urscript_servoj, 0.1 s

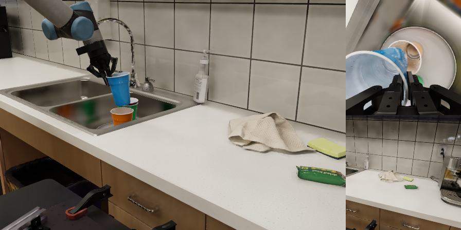R joints -184 -77 117 -143 -104 137, 552 38 117, 20 -25 -95, -58 75 -32, 6. Camera -258 -1106 429, 68 67 -31, 70 -71 0
servoj([-3.2083, -1.3353, 2.0426, -2.5010, -1.8151, 2.3870])
rq_move(238)

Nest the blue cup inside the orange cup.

servoj([-3.2049, -1.3168, 2.0514, -2.5263, -1.8150, 2.3903])
